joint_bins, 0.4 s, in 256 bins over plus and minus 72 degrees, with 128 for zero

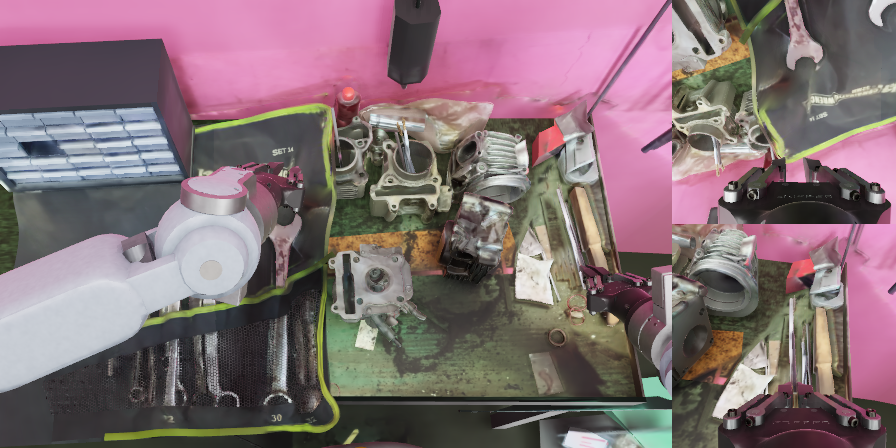R joints -151 9 81 131 86 -13 34, 370 -355 63, 64 0 -76, 6 -100 5, 6. L joints -14 -37 50 -126 60 -29 64, 506 82 203, 65 -23 -72, 34 94 0, 20. Camera 114 51 918, 39 -3 -92, -9 -100 0

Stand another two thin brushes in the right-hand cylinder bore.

132 142 159 138 94 86 90 0 128 128 128 128 128 128 128 49
